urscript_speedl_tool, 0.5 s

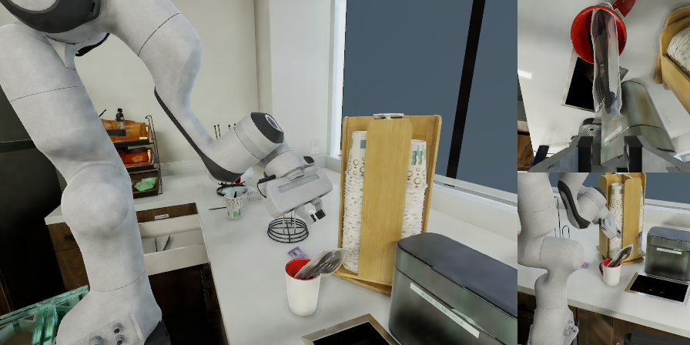R 119 250 531, 47 72 -51, 75 -1 67, 24. Camera 506, -1 26 97, 100 4 0

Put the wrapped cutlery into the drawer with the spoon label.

speedl(in_tool([0.094, 0.014, 0.082, 0.01, 0.01, -0.04]), a=5)
rq_move(63)
